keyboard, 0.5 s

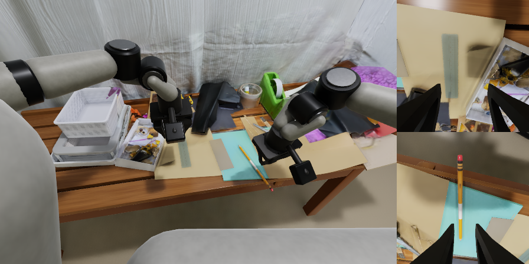R 185 437 320, -4 99 12, -92 1 -39, 22. L -69 398 384, 0 100 0, -98 0 -20, 50. Base. Camera 527, 0 72 70, 100 0 0

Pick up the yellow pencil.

R> d7 f36 w10 e1 x1 L> x1
